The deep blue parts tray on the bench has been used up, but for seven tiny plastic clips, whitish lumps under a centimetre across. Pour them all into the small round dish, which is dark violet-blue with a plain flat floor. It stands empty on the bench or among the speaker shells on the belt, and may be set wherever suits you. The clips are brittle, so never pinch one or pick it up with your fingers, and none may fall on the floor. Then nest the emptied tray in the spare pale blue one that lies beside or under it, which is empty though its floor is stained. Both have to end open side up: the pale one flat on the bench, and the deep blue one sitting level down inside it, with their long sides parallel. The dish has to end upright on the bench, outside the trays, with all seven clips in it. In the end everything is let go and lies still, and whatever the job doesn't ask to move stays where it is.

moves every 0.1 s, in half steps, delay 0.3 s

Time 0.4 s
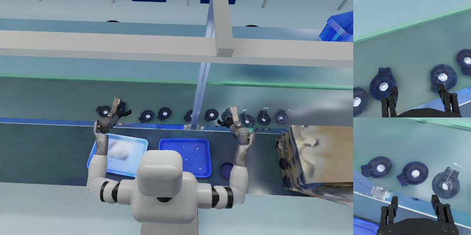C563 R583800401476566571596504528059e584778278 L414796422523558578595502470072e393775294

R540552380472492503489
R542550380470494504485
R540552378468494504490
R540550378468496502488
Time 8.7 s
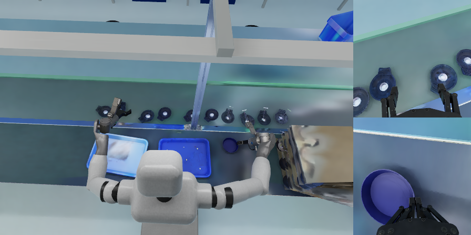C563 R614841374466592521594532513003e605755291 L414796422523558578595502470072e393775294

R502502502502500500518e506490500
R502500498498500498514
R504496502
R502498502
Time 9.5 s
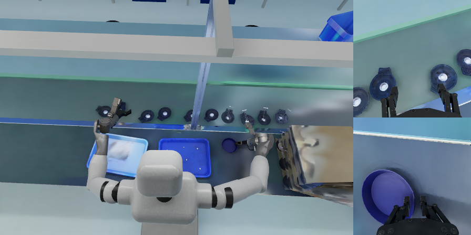C563 R614844375466592521594532512020e604755293 L414796422523558578595502470072e393775294

hold
R508480502
R514462501
R508432496502500504500
R495414484500500508500
R458430462495498514500
R421452448491498522500
R399488441487498527506
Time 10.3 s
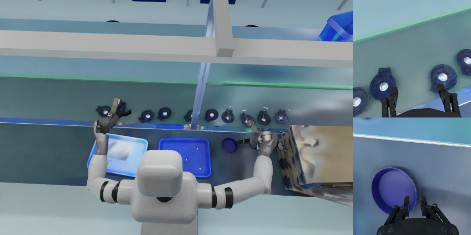C563 R615834374464591522593535511020e607751290 L414796422523558578595502470072e393775294

R395512441485498527506e506500466
R389530444485498527506e501506476
R397536441483496525500
R393530439481496527500
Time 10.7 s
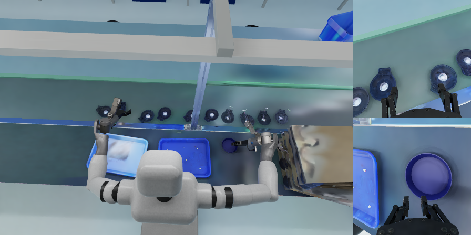C563 R598825366449584517586550509023e611748281 L414796422523558578595502470072e393775294

R389522442481498529500
R407512449485498525500
R426504454489500521500
R459500474495500512500e504496492
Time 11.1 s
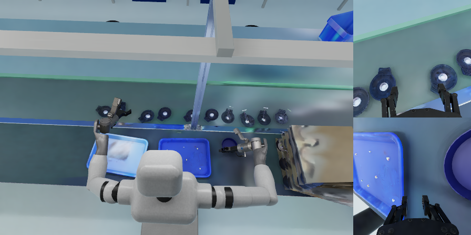C563 R577830355433574506574567503027e610751277 L414796422523558578595502470072e393775294

R485504489e506490502
R504504498
hold
hold
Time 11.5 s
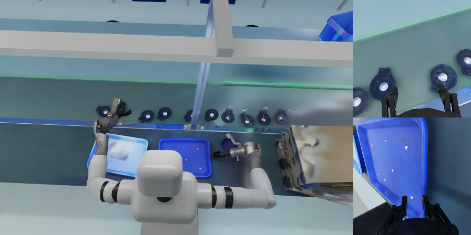C563 R564831348424565502565576499027e608754274 L414796422523558578595502470072e393775294

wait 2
R490524503
R480550503498498498500
R464550502
R458536504
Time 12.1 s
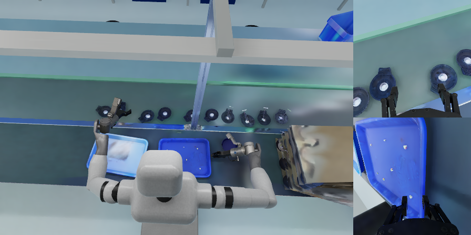C563 R564832348425566502566575499027e608754275 L414796422523558578595502470072e393775294

R464524502e492510508
R470516500e498500508
R488518499500498500488
R492520500500500500488
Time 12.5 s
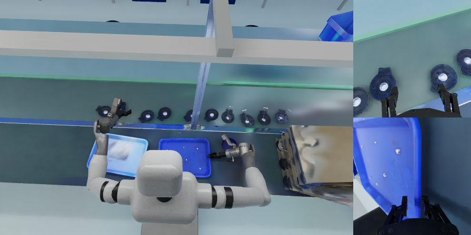C563 R558841349425566501566575499027e605759278 L414796422523558578595502470072e393775294

R496514500500500500477
R496504498500500500483
R498500500500500500490
R496500500500500500490
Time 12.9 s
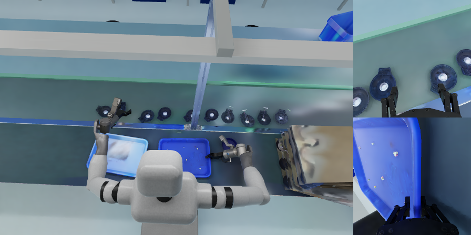C563 R556844349425567501567575499014e604759279 L414796422523558578595502470072e393775294

R496500498500500502490
R500484498
R502468500
R504452502e526464495
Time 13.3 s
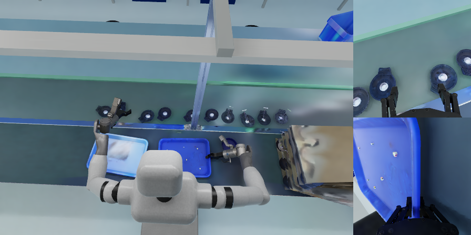C563 R556844349425567501567575499012e604759279 L414796422523558578595502470072e393775294

R506446500e530456494
R502462502
R498484502
R494494502
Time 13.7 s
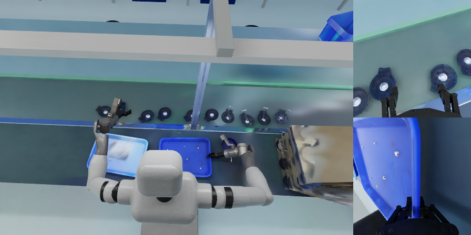C563 R556838348425566501566575498011e607756278 L414796422523558578595502470072e393775294

R494494502
R494492502
R494492502
R498496502
hold
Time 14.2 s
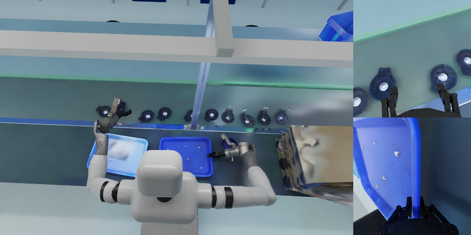C563 R557836348426567500567574499011e609753278 L414796422523558578595502470072e393775294

hold
hold
hold
R522482503504500494490
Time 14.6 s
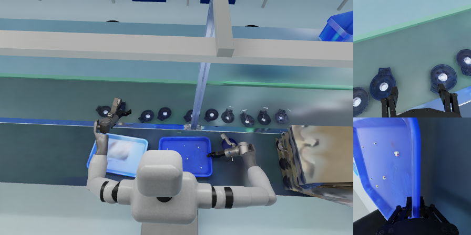C563 R556835348425566501566575499011e609752277 L414796422523558578595502470072e393775294

R542464504507500490490
R572442504515498485490
R590432501519494481490e541400480
R596434503517494481490e535398486
R590442501515494483490
R572456502511496487490
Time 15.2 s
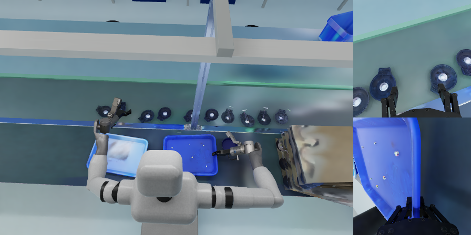C563 R567826350430572506572569506011e613744274 L414796422523558578595502470072e393775294

R558468499507498490490
R552472501508500492490
R556470503508500492490
R558470503508500494490
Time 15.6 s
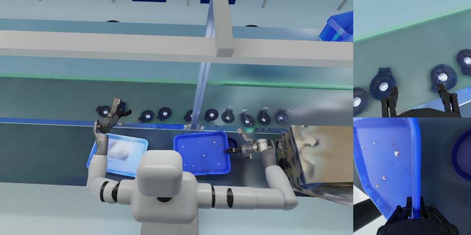C563 R584815351438577511578561515011e618727272 L414796422523558578595502470072e393775294

R560472501508502492490
R564472501508502492490
R566472501508502492490
R568472503508504492490
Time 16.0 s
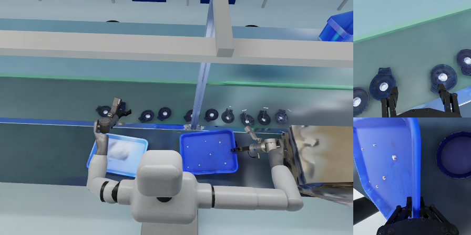C563 R594808352441579516581556519011e619719271 L414796422523558578595502470072e393775294

R568472503506506492490
R570472502506508492490
R574470502508508492490
R574470502508510492490
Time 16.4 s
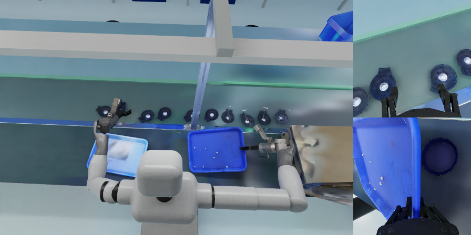C563 R607802352446581522584550521011e619712270 L414796422523558578595502470072e393775294

R574472504508512492490
R576470504508512492490
R580466506507514490490
R590460505507518488490
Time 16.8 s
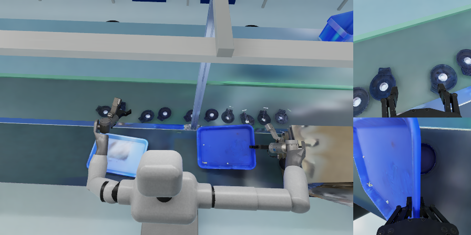C563 R621795353452582530588545518011e619707270 L414796422523558578595502470072e393775294

R600458507509522486490
R612452506511528483490
R618450504511530481490
R616450502511530479490
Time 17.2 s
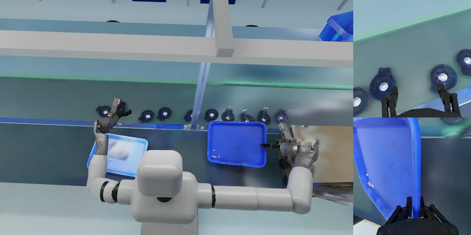C563 R638788354461584539592538511011e618704269 L414796422523558578595502470072e393775294

R608454501509530478490
R588462500507524482490
R568470499505518486490
R536484500502510492490
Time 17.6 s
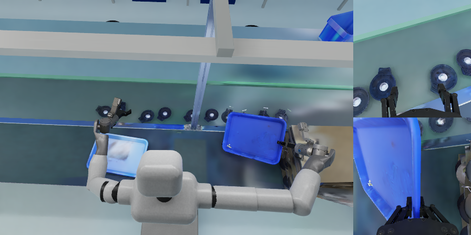C563 R660779355481584552596526493011e617701268 L414796422523558578595502470072e393775294

R514492499
R506496500
R506500498
R506500498
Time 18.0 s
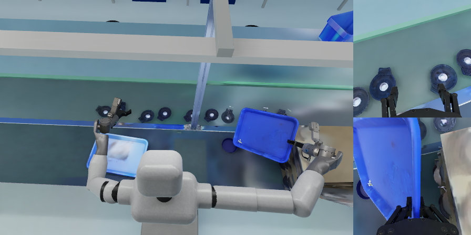C563 R671774355493583555597518484011e617700267 L414796422523558578595502470072e393775294

R504500500
R504500500
hold
hold
hold
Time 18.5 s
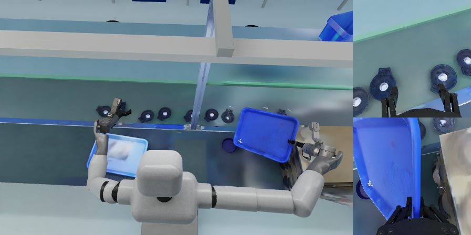C563 R671774355494583555597518483011e617699267 L414796422523558578595502470072e393775294

hold
R487488517502494492490
R472478533501488482490
R446460547503482476490
R434452549503478472490
R430454542501478474490
R432462535501480476490e491482472
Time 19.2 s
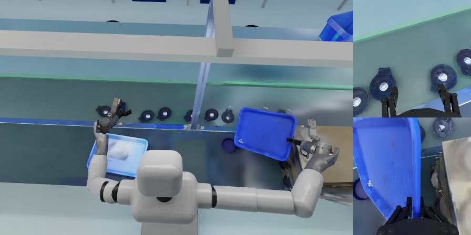C563 R669771359499584555599508488011e616696266 L414796422523558578595502470072e393775294

R435464527503482478490e492492468
R435464525505484480490
R437466517503484478490
R435470513503486478490
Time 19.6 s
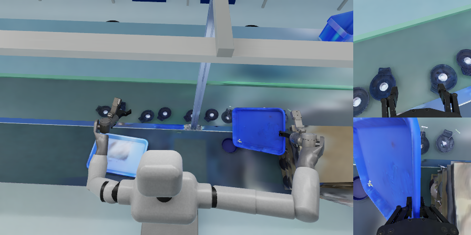C563 R656764367508583555599489502011e613690261 L414796422523558578595502470072e393775294

R431470514503488478490e499510472
R426470512501488478490e505524474
R421470516503486478490
R421470514503486478490
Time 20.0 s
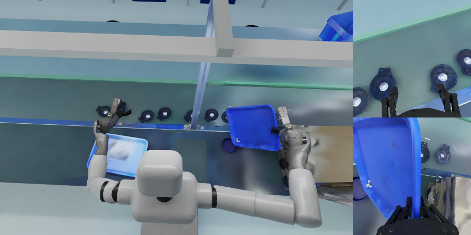C563 R644758370516580557596473511011e611687257 L414796422523558578595502470072e393775294

R422474504501488476490
R424476502503488476490e505522490
R424480498505488478490e510528492
R422482500505488480490
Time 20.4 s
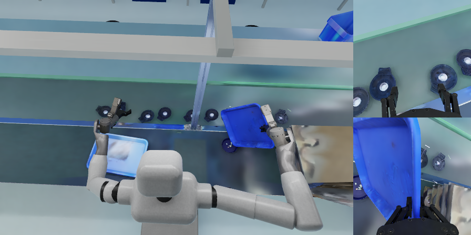C563 R629753372524577559589458518011e612690253 L414796422523558578595502470072e393775294

R434490493505490482490
R446492493505490486490
R472496493504494492490
R492496498
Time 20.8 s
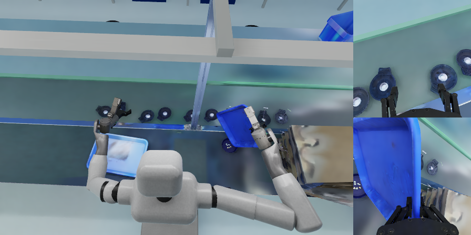C563 R615750371532572562580445523011e613693252 L414796422523558578595502470072e393775294

R502494502
R502496502
R502496502
R500496502
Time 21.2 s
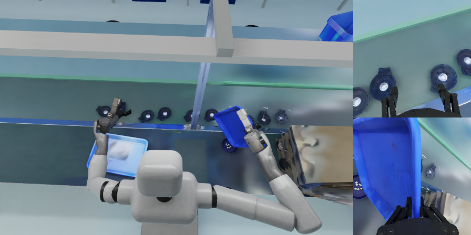C563 R609750370533569564577441525011e613693251 L414796422523558578595502470072e393775294

hold
hold
hold
hold
R513494483497496512490
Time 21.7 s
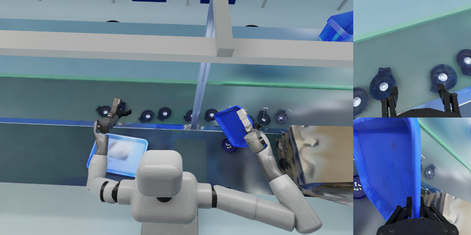C563 R609749370533569565576440525011e612692250 L414796422523558578595502470072e393775294

R526488465493492524490
R534486452492490532490
R522494451492488538490e475502447
R492510456490486541490e496528468
R468518468492486542490
R435536473486486543490
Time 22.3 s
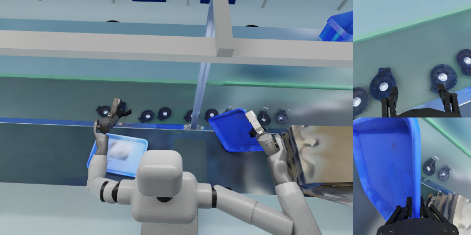C563 R611748363512577562584458535011e606687242 L414796422523558578595502470072e393775294

R417550474478490543490e525536519
R393562479476490541490e534548530
R381562488480490539490
R373564488476494533490
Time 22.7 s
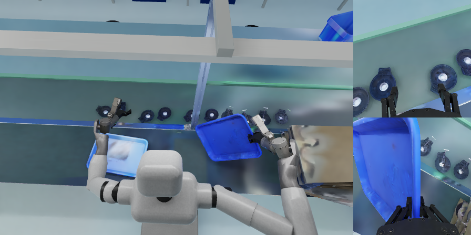C563 R602754356483582555588488546011e607691240 L414796422523558578595502470072e393775294

R373568488473496527490
R371568490473498523490
R371568488473500521490
R369566489475498519490
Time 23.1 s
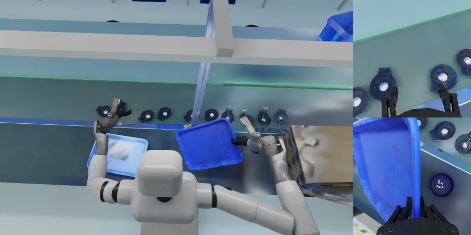C563 R580766354461583540586517549011e613699248 L414796422523558578595502470072e393775294

R369566489475500519490
R369564489475500519490
R369564489475500517490
R367564491477502519490
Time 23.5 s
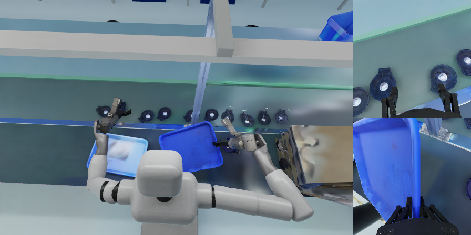C563 R555780353451583527583535543011e618709262 L414796422523558578595502470072e393775294

R369562493479504519490
R371562488477504517490
R369560489479504517490
R367558491481506517490
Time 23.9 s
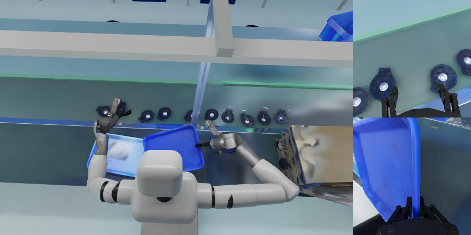C563 R530793353443580517580550534011e618724280 L414796422523558578595502470072e393775294

R367558489481508517490e441598557
R367558487481508517490e432600547
R365554485481510517490
R367552485483510515490
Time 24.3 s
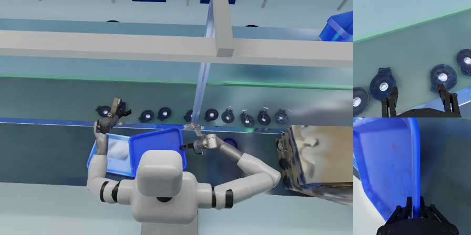C563 R505806354436576511576561523011e610741296 L414796422523558578595502470072e393775294

R365550483485510515490
R365548481487514515490
R365544479487516515490e402580499
R364538473489518513490e395576487
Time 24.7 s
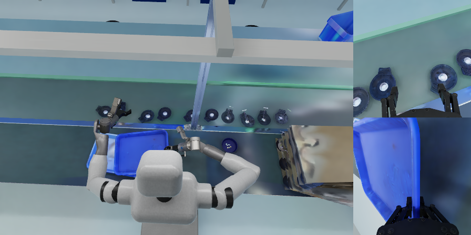C563 R480817353430571509571569510011e594758304 L414796422523558578595502470072e393775294

R364532473491520510490
R386522472492514508490
R407514473494510506490
R449506483496506504490
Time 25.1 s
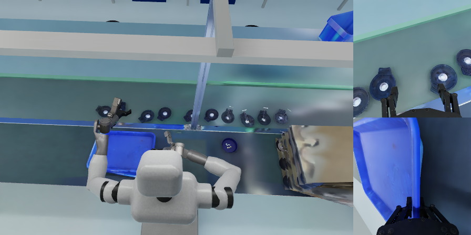C563 R454826352427566515567574496011e576772306 L414796422523558578595502470072e393775294

R477498485e483512487
R494498492
R492494492
R492494492
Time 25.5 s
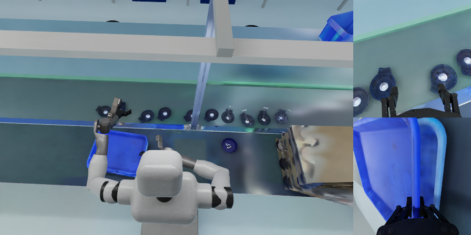C563 R440829349427565519565576490011e563778305 L414796422523558578595502470072e393775294

R490494493
R492494494
R496496496
hold
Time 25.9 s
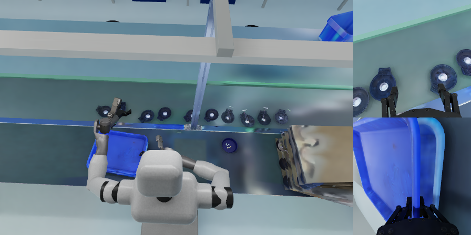C563 R440830349426565518564576490011e563779304 L414796422523558578595502470072e393775294

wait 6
R498518494502500498490
R497534488502502494490
R499542490500502494490
R500536496
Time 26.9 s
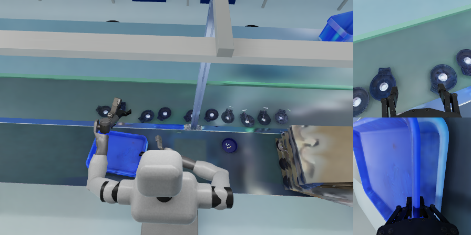C563 R439829348426564518564577490011e562779303 L414796422523558578595502470072e393775294

R502522500
R502510498
R500504498
hold
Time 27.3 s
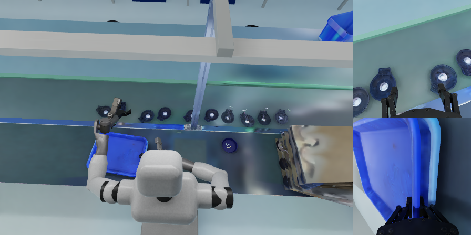C563 R439835347427566519565575490011e561780302 L414796422523558578595502470072e393775294

hold
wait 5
R498496502500500498514
R498492502500500498508
R496488502500500500514
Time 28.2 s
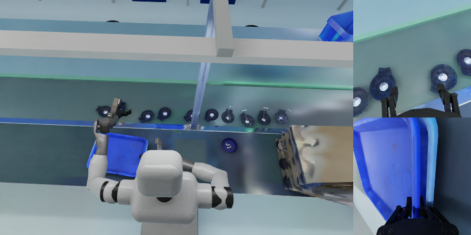C563 R439836347427566519565575490011e561780302 L414796422523558578595502470072e393775294

R498490504500500500508
R506488502500500498505
R516486501
R528482501
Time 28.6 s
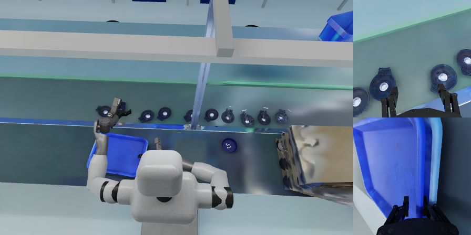C563 R438835347427566519565575490024e561780302 L414796422523558578595502470072e393775294

R534480500
R542482498
R548488496
R550500493
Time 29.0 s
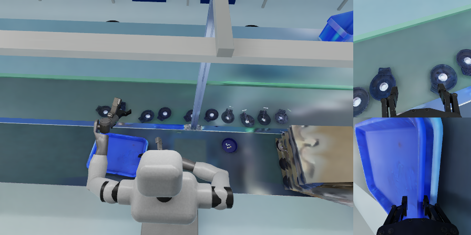C563 R441831346427566518566575490027e564779302 L414796422523558578595502470072e393775294

R550510493
R532510496
R516508497
R506506498
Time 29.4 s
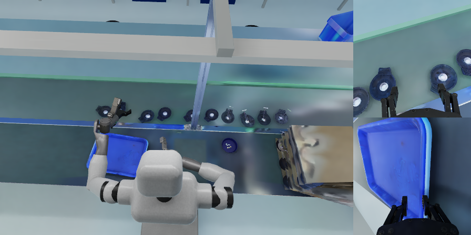C563 R449828345427566519565575490027e571778301 L414796422523558578595502470072e393775294

R508508500
R508508500
R508508500
R506506500
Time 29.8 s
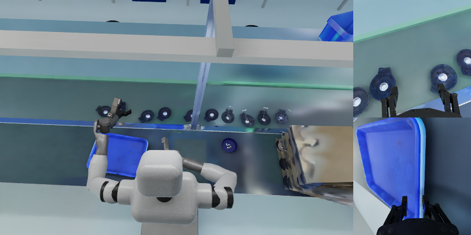C563 R451828345427566519565575490027e573777300 L414796422523558578595502470072e393775294

R504504500
hold
hold
hold
hold
